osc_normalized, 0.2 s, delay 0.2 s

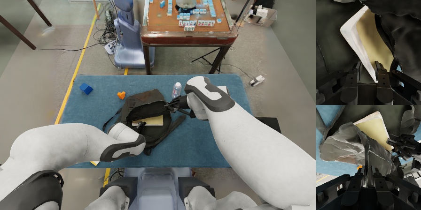R 512 -68 203, 13 73 -67, -85 44 30, 10. L 426 91 59, 60 -41 -69, 58 -37 73, 25. Camera 225 -18 890, 39 1 -92, 0 -100 -1

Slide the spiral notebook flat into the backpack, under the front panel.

[0.005, 0.001, -0.006, -0.002, 0.006, -0.001, 0.99, -0.080, 0.039, 0.136, 0.049, 0.051, -0.106, 0.21]
